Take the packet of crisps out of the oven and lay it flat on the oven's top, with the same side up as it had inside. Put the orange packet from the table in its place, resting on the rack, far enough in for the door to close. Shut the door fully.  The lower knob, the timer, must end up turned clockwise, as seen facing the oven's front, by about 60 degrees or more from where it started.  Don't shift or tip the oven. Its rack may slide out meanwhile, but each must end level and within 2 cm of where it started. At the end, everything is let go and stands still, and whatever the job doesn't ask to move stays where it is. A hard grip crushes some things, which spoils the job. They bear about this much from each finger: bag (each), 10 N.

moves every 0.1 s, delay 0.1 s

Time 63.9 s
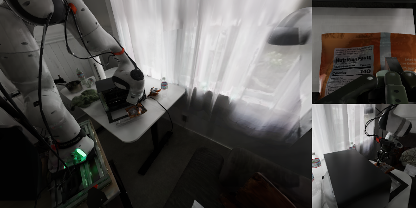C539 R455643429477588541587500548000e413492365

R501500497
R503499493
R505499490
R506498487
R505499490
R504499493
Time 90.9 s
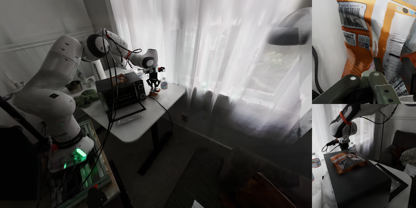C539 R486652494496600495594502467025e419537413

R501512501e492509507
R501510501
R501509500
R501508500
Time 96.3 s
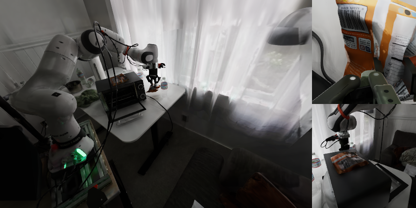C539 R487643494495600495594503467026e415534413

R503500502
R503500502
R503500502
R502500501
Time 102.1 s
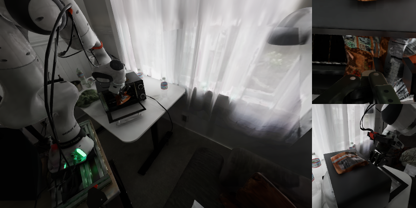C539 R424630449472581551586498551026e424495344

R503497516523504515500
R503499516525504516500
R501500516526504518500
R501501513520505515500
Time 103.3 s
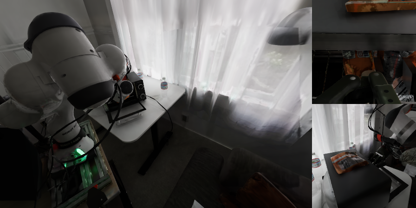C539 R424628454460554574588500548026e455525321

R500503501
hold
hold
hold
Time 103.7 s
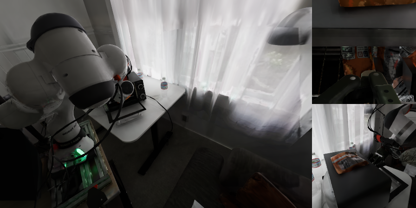C539 R424629454460555573588500548026e455525322

hold
hold
R500500499500500501520
R500500499500500501520
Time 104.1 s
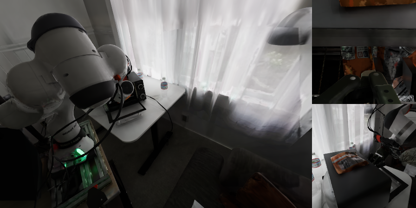C539 R424629454460555573588500548029e455525322

R500500499500500501517
R499499500500500500508
R499498500
R499498500
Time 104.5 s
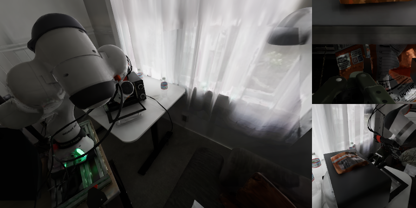C539 R424629454460555573588500548046e455525322

R499498500
R499498500
R499498500
R499498500
R499498500
R501493497
R502487494
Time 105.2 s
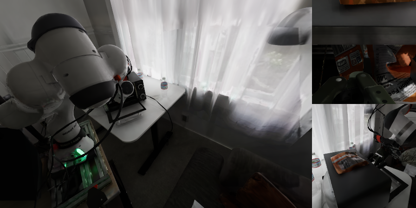C539 R424629454460555573588500548046e454525321

R509487480504500502500
R515490464507499504500
R520495451508500505500
R517499457506500504500
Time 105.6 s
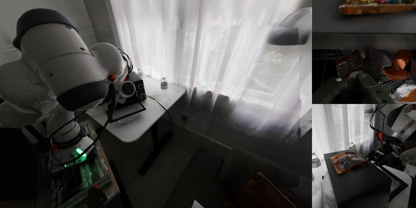C539 R428624450458548577588500548046e451523315

R510516464507500504500
R503531473509498504500
R499543478511498505500e518536489
R500533487510498504500
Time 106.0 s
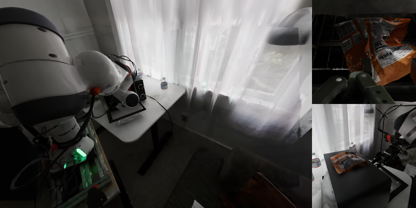C539 R430630439456541580588502548046e447524306

R496520510509500502500
R490510529506500501500
R491505529504499500500
R489505532
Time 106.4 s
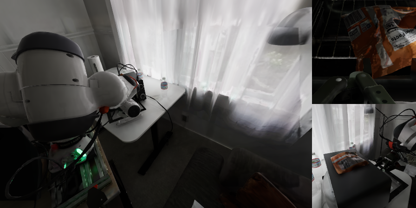C539 R427634441454535582587502549046e452533306

R492506530
R494506528
R497504521501503499500
R499502519502503499500
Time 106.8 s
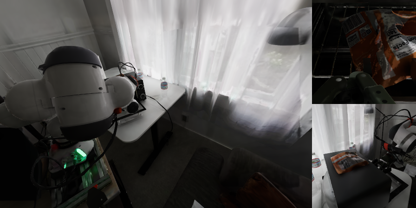C539 R422635449452535581586502550046e458541310

R500502517502503499500
R501502516501503498500
R500502515
R500502514
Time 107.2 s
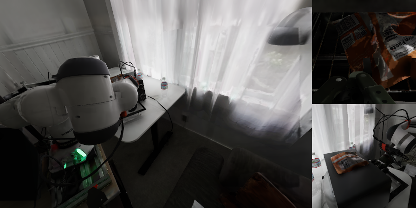C539 R421635453454534582587501549046e461547312

R500502512
R500503511
R500503511
R501504509
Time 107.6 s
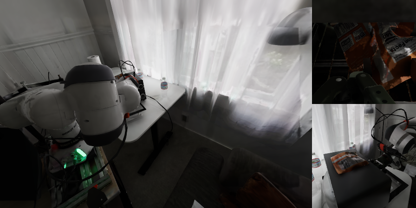C539 R419635456454534582587501549046e462551314

R502504506
R504504504
R505504502
R505504501
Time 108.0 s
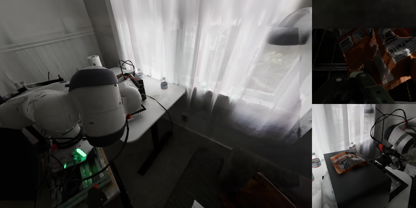C539 R419635457454534582587501549046e463552314

R504504501
R504504501
R503503501
R502503501
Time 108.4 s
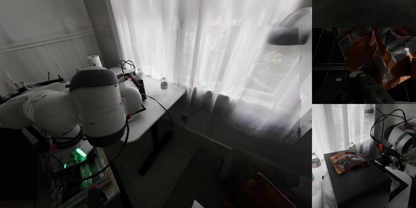C539 R420635457455534583588500548046e463553314

R502503500
R501503499
R501503499
R501503499
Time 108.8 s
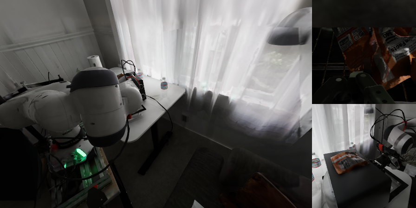C539 R420635458455534583588500548046e463552314

R501503499
R500502499
R500502499
R500502499
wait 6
R506500486
R513499473
R520498460
R518496462
R519492461500498500495
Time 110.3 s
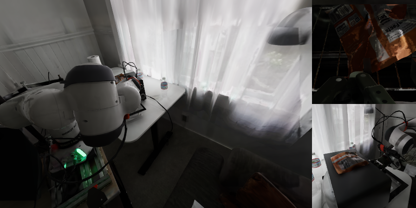C539 R428638450458535584589499545046e459545311

R517490461499496501494
R519491459498495502500
R512492467497495502500
R515493468496495502492
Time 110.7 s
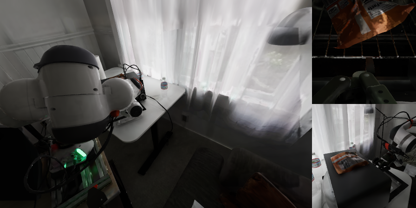C539 R436638441458536584589498546040e454534308

R518494469496495502492
R524495468496495503495
R518495474497496503500
R519494473496496503493
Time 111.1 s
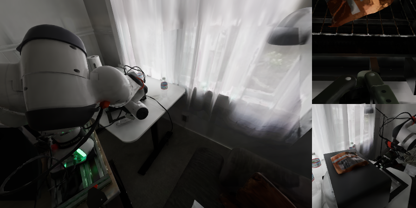C539 R445639435457538582588497547033e450527309

R520494472496496503493
R524494469496495504495
R517494474497496504500
R518494473496496504492
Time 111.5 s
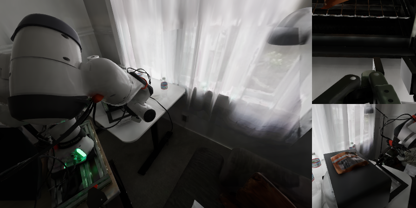C539 R455640428457540581588498548025e448523310

R519494473496496504492
R523494470496495504495
R516494476496495504500
R517496475496495504492
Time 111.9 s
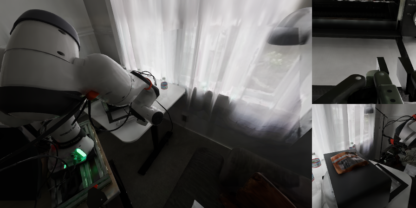C539 R465640420457543579587498549017e447521310

R518499475495495505492
R521502474495495505495
R522511477495494505495e510513500
R519520481495493505495e516522500
